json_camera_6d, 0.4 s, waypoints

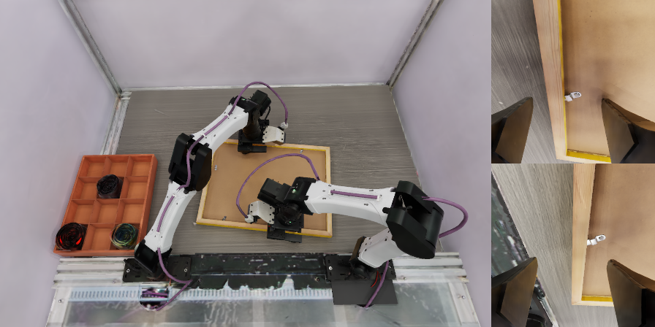R 143 202 922, -10 51 85, 9 -85 52, 68. L 7 -75 1106, 19 37 91, -11 93 -35, 68. Camera 954, -2 -50 -87
{"right": {"position": [0.143, 0.202, 0.922], "rotation": [-0.991, -0.131, -0.037, 0.092, -0.848, 0.523], "gripper": 0.068}, "left": {"position": [0.007, -0.075, 1.106], "rotation": [0.975, 0.031, -0.220, -0.109, 0.929, -0.353], "gripper": 0.068}}

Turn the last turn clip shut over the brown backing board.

{"right": {"position": [0.169, 0.164, 0.914], "rotation": [-0.920, -0.383, 0.083, 0.378, -0.809, 0.451], "gripper": 0.068}, "left": {"position": [-0.025, -0.081, 1.063], "rotation": [0.966, -0.240, -0.095, 0.194, 0.919, -0.343], "gripper": 0.068}}
